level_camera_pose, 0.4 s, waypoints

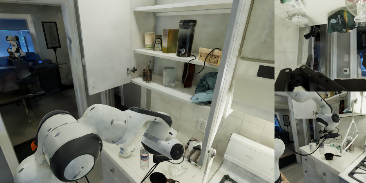R 93 637 792, -21 46 86, -97 4 -26, 88. Camera 895, 0 39 92, 100 0 0
R523659448479546586403504474088

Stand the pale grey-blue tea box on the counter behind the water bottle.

R532620467494530595400504493089
